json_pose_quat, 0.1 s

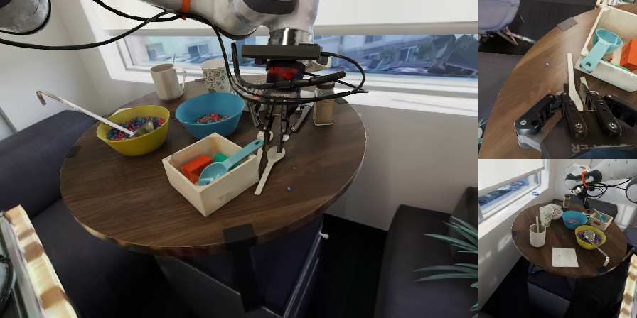R 565 -288 45, -56 -21 -80, -38 93 2, 26. Camera 227 -583 354, 51 62 -60, 71 -70 -11
{"arm": {"position": [0.565, -0.288, 0.045], "rotation": [0.310, 0.186, -0.931, 0.053], "gripper": 0.026}}

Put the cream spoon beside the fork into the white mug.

{"arm": {"position": [0.554, -0.291, 0.033], "rotation": [0.303, 0.185, -0.933, 0.058]}}
